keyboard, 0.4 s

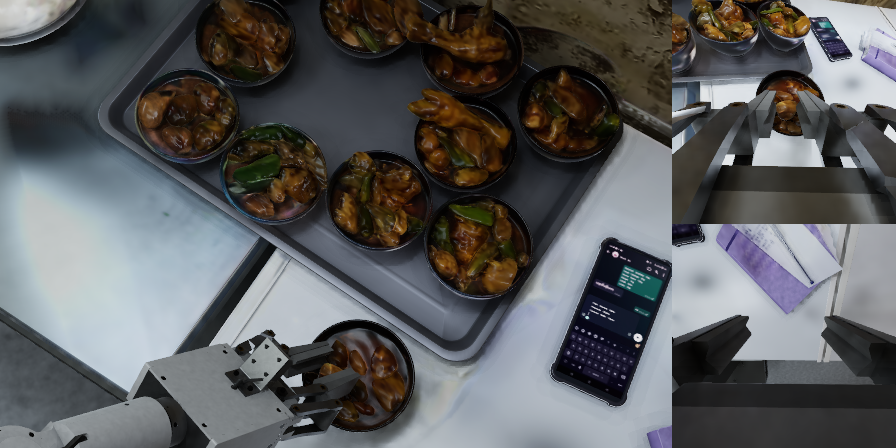R 353 865 -27, 1 100 3, 84 1 -54, 74. L -7 955 208, 59 73 35, 66 -18 -73, 23. Camera 1043, 0 94 34, 100 0 0

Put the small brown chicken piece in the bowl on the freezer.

L> d1 f3 x3
